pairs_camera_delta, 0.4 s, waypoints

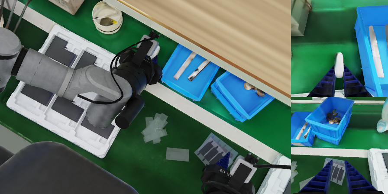R 218 150 887, 35 -56 75, 89 45 -8, 30. L 21 -121 1051, 39 -50 77, 85 52 -9, 17. Camera 1038, 0 -18 -98

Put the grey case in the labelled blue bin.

R: grip=+1 | L: position x=-12 y=-12 z=-52 rotation rx=+0.0 ry=+0.1 rz=+0.0 grip=-8
